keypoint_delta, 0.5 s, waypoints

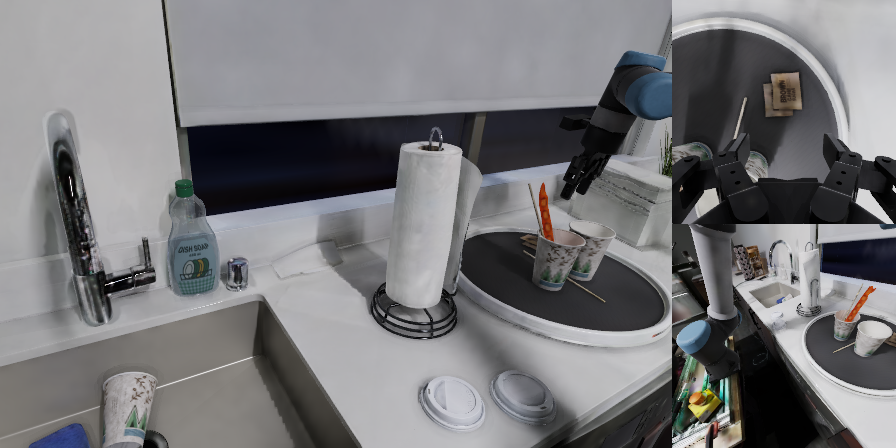R 571 291 886, -10 99 14, 81 0 59, 66. Camera 472, 2 41 91, 100 -5 0

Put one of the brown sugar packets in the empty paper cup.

R410581615562497417558498436
